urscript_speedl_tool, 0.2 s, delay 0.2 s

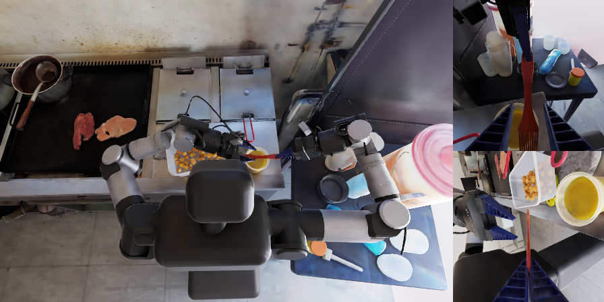R 195 857 299, -87 49 -2, 49 87 -8, 5. L 106 870 312, 92 38 -14, -15 0 -99, 42. Camera 1279, 0 94 35, 100 0 0

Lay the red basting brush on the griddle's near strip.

speedl(in_tool([0.005, -0.036, 0.025, 0.00, 0.00, 0.00]), a=5) # right
rq_move(255) # right
speedl(in_tool([0.000, 0.000, 0.000, 0.00, 0.00, 0.00]), a=5) # left
rq_move(150) # left
